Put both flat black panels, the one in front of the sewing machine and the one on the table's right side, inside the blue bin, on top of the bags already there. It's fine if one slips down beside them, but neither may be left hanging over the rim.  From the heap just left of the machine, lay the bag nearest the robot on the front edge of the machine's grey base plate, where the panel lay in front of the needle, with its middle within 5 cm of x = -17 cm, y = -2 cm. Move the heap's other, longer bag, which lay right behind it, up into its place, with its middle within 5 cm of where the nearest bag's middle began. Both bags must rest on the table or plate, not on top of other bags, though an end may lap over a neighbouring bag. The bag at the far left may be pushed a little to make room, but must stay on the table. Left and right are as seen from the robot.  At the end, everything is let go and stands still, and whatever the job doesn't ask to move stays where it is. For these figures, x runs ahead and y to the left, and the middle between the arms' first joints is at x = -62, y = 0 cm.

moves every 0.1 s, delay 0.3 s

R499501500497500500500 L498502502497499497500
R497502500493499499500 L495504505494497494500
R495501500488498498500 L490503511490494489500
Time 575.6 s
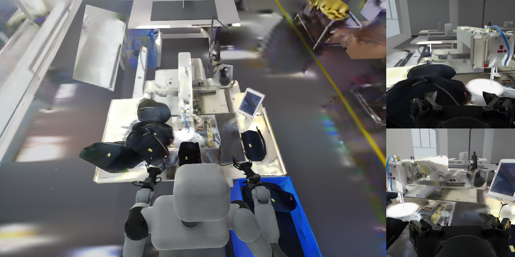C559 R576807384472525592596499530090e596773222 L439809377510527596599500490090e423788219

R493501500484497498500 L487505514486492486500e495519530
R491499501483496498494 L485502517486492485493e493522538
R491497503483496498494 L485504517486493485493
R491497504484496497494e541483539 L484505518485492484491
R492496505484496497500e559453549 L484510516483493485495e419484548
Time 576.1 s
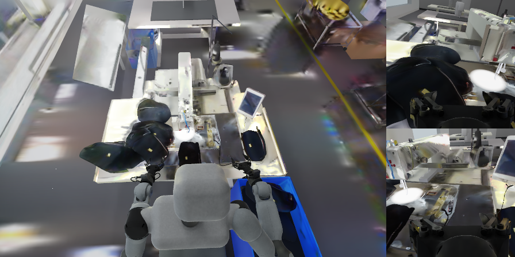C559 R574811382470545584595506531089e603770227 L435814381508544590598481501089e422793227

R490501502482495496500 L486511515482492484494e438486550
R491506500481494495500 L485511516482492484500e458491549
R490508500481494495495 L487509517483492484494
R490509501481494495495 L487510516484492485495
R482513503483496494493 L489508516486487487495e489498537
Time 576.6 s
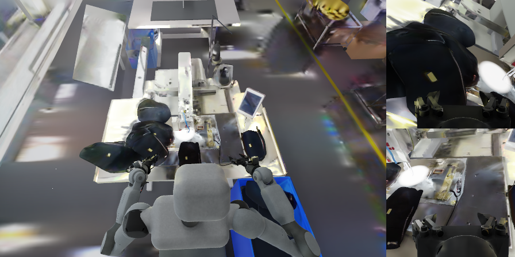C559 R569812383466569563593517532083e625754249 L430818388513565575587456523078e398792249

R476517505485499493500 L488508514488482489500e489496532
R465522505488500493495 L494508511489482490500
R460526507491501492500 L496509511489481491500
R457530504491501491500 L498507512489480490495e501500530
R455530504491501492500 L499507512489481490495e495495530
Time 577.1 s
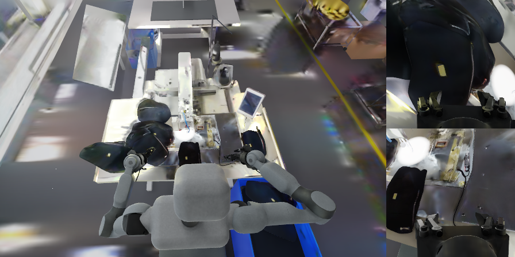C559 R560817384468586540594522527075e635722286 L424823394515579559565447554072e392791268

R453528507492501493500 L494508511488481491494
R453528507492502493500 L499509511489481490500
R453527508492502493494 L500508511489481490500e500495527
R452527508493502494494 L499508510489480490500e493490527
R453526509493502495493 L495508510489481492500
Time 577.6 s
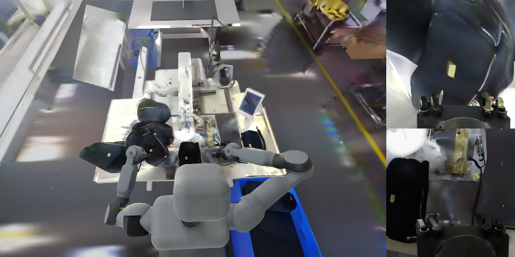C559 R540830389480594528597516517073e617705328 L423827399511588546531454583066e395792282

R454525507493502495500 L499509509489482491500
R461521508495502495500 L500507508491485492495e485482520
R466517505496502496500e469532518 L495505507492488494495e485483516
R477512503497501498500e487533509 L496504505495492497500
R483509501497501500500 L498503503497495498500
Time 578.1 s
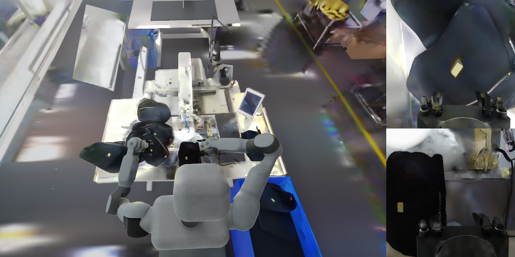C559 R520843393491598516599508508065e592710351 L423831404514594532494469595064e395789295

R493505501 L500502500e492492503
R496501501e500507500 Le491492502
Re503506499 L498500501
hold
hold
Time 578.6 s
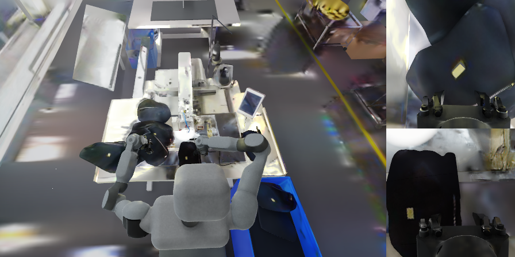C559 R512847395494599512600505507065e584719356 L422833405515595527482476595060e391785299

hold
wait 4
R501503500500499500500 L500503498
R502505500500498500500 L500505497
R503507500500498500500e508515496 L500508496e488490496
R504507499500498500500e510517495 L501508496e484486497
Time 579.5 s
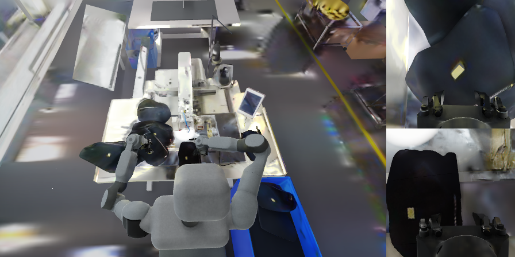C559 R511847395494599512600505507065e585721356 L422833406515595527482476595060e389783299

R503507498500498501500 L498507496
R503505499 L501507496
R501505499 L501507497
R500506498e503512498 L501509497e492492499
R500506498e503513497 L501508498e491490500
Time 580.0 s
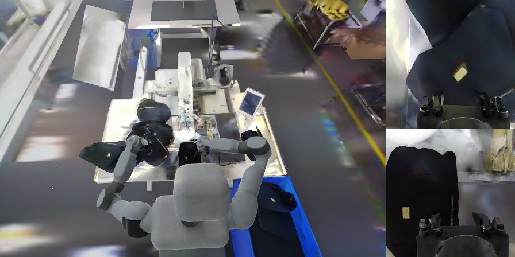C559 R513850395494599512599505511065e587726354 L422836405515595527482476595060e385780298

R499507498 L498507498
R500507499 L500506500
R499507500 L500507500
R498508499 L501509499
R499508499e500511499 L502510498
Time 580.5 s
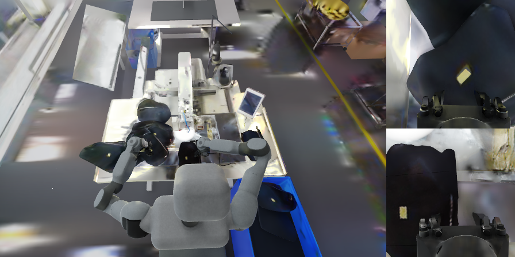C559 R513852395494599512599505511065e588729354 L422839404515595527482476595060e383778297

R499509498e501512498 L502510497
R500500500 L500500500
R500500500 L500500500
hold
hold
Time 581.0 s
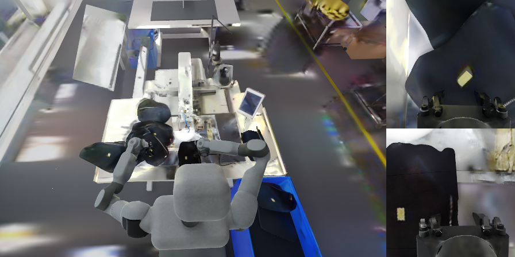C559 R513854396493599513599505511065e588732353 L422842404515595527482476595060e384779297

R500501499501500500460 L501504499500500500490
R500501499501500500460 L501507499500500500490
R502501499500500500460 L501510499500500500493
R504502499499500499465 L500507499
R502503497499500499472 L501504498500500500460
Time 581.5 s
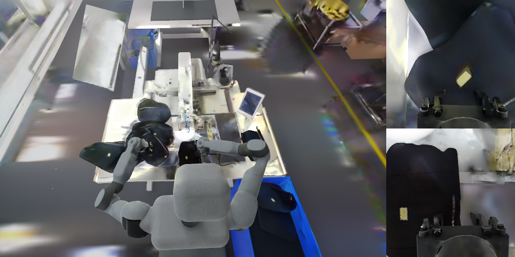C559 R512854396493599513599506511045e588733353 L422842405515595527482476595055e384779297

R500503496499500500484 L501501498500500500460
R499502496500499500492 L501501498500500500461
R499502496499499500492 L500501499500500500477
R500502497499500500492 L500501499499500500480
L500501499499500500480
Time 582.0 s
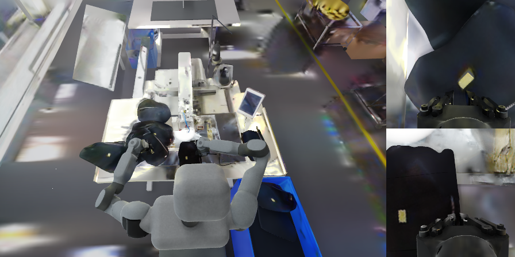C559 R513854397493599513599505511009e588732353 L422844404515595528482475595023e384780296

L500500500500500500480
hold
hold
hold
hold
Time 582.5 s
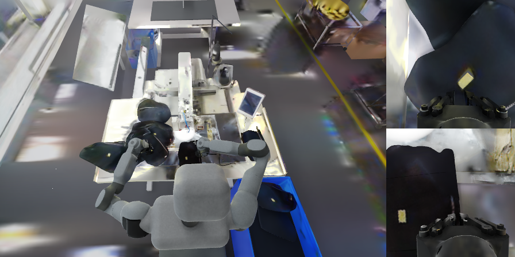C559 R513854396493599513599505511009e589732353 L422844404515595527481476595021e384780296

R506491496501502502492 L501498499
R511482493503503503492 L501496497499500500490
R523463491505507506492 L502492495498501500490
R531447490508509509492 L503488494497501499490
R536439489509511510492 L505486495
R536438488509511510492 L505485496498500500490
R536438489509511510492 L508485494497501500490e493490506
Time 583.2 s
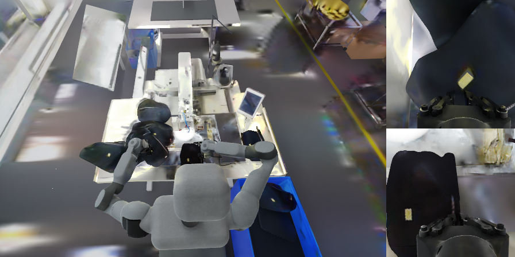C559 R518846391488598517599511506009e599729346 L422843402515596525482478596020e384779297

R536438489509512511492 L510485495498502499490e493489507
R541441489510512511492 L517489493497506499490
R544443489510512511492 L525493491497508500490
R554456488508517511492 L530494492497509500490
R561466489506521511492 L531495492497509500490
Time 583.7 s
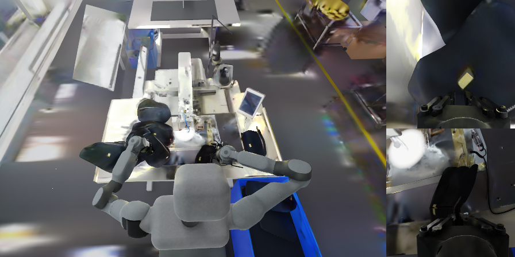C559 R534819381476592532596528491009e626721315 L426837398516597519484483597019e382776299

R568482489503522509492 L530495495497509499490
R570491491503522509492 L530496494497509499490e502493516
R572497490502522509492 L529497495497508500490e501491517
R575500489501522508492 L527497495498507501490
R575501489501522508492 L529497496499509500490
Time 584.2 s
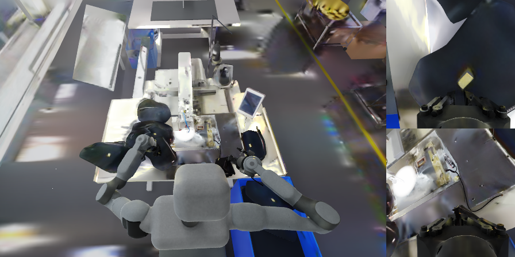C559 R559805373473584547584545469009e636725269 L440836393519598510499490599019e385776304

R574501489501522508492 L528498496500511500490
R574501488501522508492 L527497497500512499490
R574500487501521507492e477509458 L527498497500512499490
R573504485501522507492e478509464 L527498498500512500490
R571506485502522508492 L528499498500512500490e508493519
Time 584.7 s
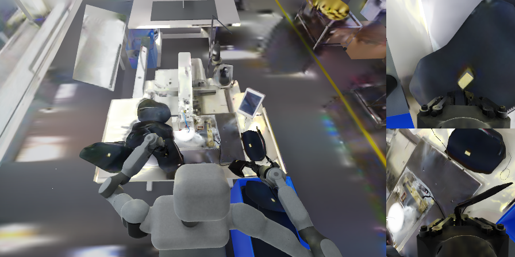C559 R592806366478580556560557444009e627728236 L454836390520598504515492599018e388774312

R566516479501520507492 L528498499500512500490
R563524475500517505492 L526499499500512500490
R554533470499514503492 L527499498500512500490
R549538468498513502492 L527499498500511501490
R541543465498512502492 L528499499500511500490
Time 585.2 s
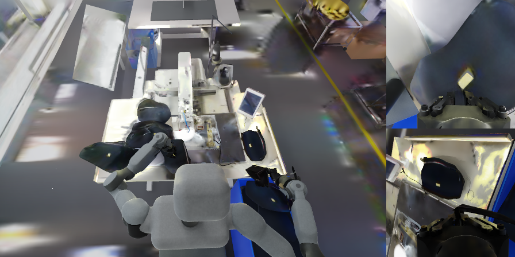C559 R623811356487577563531563429009e618731221 L468836388521598500536492593018e392773319

R537544465498511502492 L527499499500512500490
R529545463497508502492 L526499498500512500490
R524543464497506501492e496501496 L527498499500512500490
R517542464498505500492e498499497 L526500499500511500490
R512543462497503499492 L523502499500511501490
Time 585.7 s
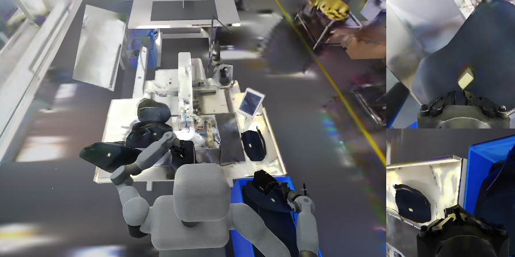C559 R643832339496579562514562422009e613734216 L482837386520598496554492584017e400772327

R509543461496503499492 L516504499500507501490
R508542463497503500492 L512505500
R507540466498503500492e500505501 L507508500
R507539466498503499492e502504503 L507509499
R506533471497501499492 L504509498
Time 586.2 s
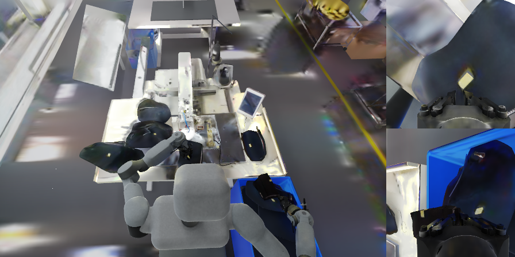C559 R648853321499582558509558419009e611735214 L493839385519598492567493574017e408771333

R506528476 L503507499
R505517488 L502505500e500497503
R504511493499501500492 L502503500e499496503
R503504499e505498504
R503501501e505496504
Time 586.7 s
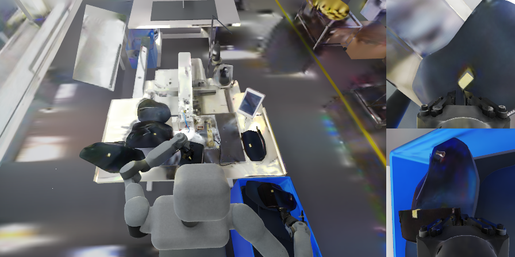C559 R650870306501584555507555417009e611738215 L496843385519598493567493574017e410772333

R503499502
R503499502
R503499502
R503499502
R503499502
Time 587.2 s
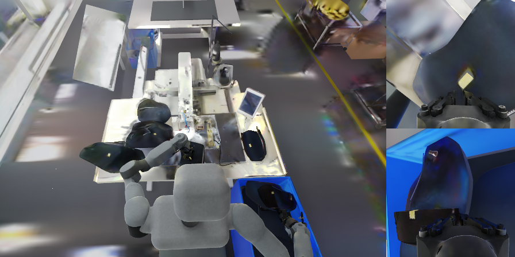C559 R650872304501584554506554416009e612738216 L496843384519598492567493573017e410771334

R502499502
R501499502
R501499502
hold
hold
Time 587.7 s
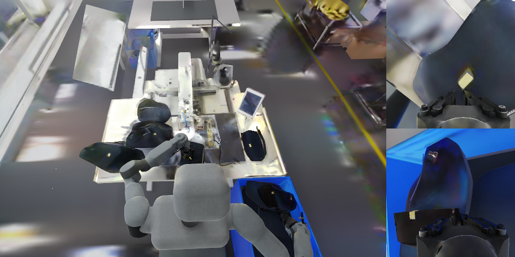C559 R651872304501584554506554416009e612738216 L496843385519598492567493574017e410771334

R500500500500500499540 L500499500500500500540
R500499500500500499540 L500499500500500500540
R498498500500500500540 L500498499500500500536
R499498498500500500528 L500498498500500500517
R498491500498499500515e507484504 L499491500500500499505
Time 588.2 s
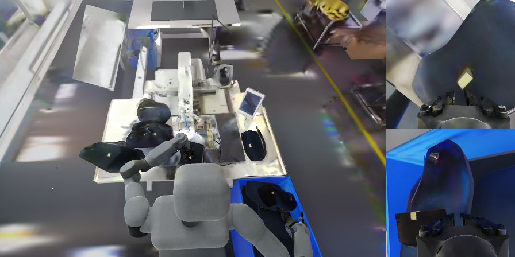C559 R651871305502584554507554416025e612738216 L496843385519598493567493574032e410771334

R497483503496497499507e510476506 L499484501
R495468511493493497500 L492473509501497499500
R492456515491492496500 L486467514503494498500
R490452524490490495500 L470473525506485495500
R488456528489490495500 L461482530508479492500
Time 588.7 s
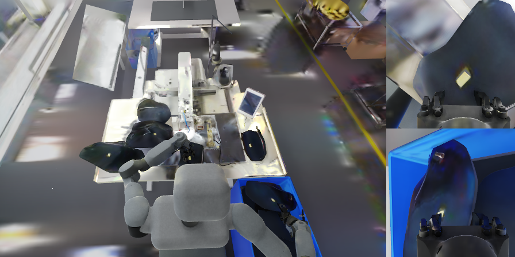C559 R650866306501586551509551414063e614732217 L495839385519598492567493574058e408770334

R486467539489495491500 L454489531508476492500
R484476547490501488500 L457489529507477492500
R476486554491502489500 L457488530507477492500e482515467
R476491557492501489500 L455489531508477492500e489520466
R476494559492500489500 L456493530508476492500
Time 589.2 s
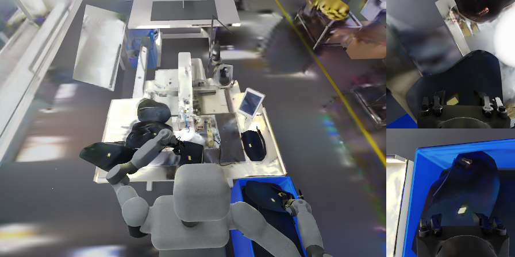C559 R648847318508594533521531407063e621720226 L478829399529595511539478590058e394768325

R476494559492501489500e526514582 L454495531508476492500
R476495558491501489500e520508594 L451498532505483499500e504513488
R478495559491501488500 L445501533501489505500e510508504
R479498559492501489500 L447503537500492507500
R479502558492500491500 L442506538500492509500
